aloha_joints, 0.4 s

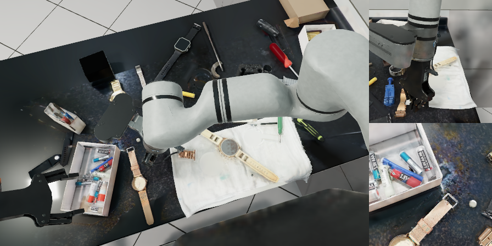R joints 93 114 -142 -55 -104 -69 210, 321 88 44, 12 13 -99, 74 -67 0, 5. L joints -12 -64 100 65 52 96 -76, 247 250 182, 0 -82 -58, -100 0 0, 62. Camera 130 65 703, 35 -11 -93, -29 -96 0
[-0.202, -1.110, 1.737, 1.138, 0.911, 1.669, -1.327, 0.99, 1.626, 1.982, -2.483, -0.963, -1.820, -1.211, 3.667, 0.09]

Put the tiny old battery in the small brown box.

[-0.202, -1.110, 1.737, 1.138, 0.911, 1.669, -1.327, 0.99, 1.513, 1.835, -2.496, -1.111, -1.849, -1.248, 3.900, 0.06]
